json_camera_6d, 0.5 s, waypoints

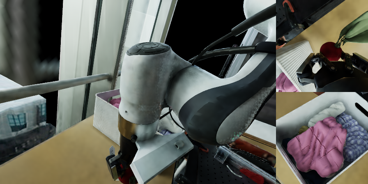R -21 225 385, -11 87 49, -81 21 -55, 63. Camera 405, 25 -91 -33
{"arm": {"position": [-0.021, 0.225, 0.385], "rotation": [0.581, 0.457, -0.674, -0.806, 0.207, -0.554], "gripper": 0.063}}

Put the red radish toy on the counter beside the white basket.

{"arm": {"position": [-0.036, 0.249, 0.392], "rotation": [0.571, 0.458, -0.681, -0.812, 0.196, -0.549], "gripper": 0.023}}
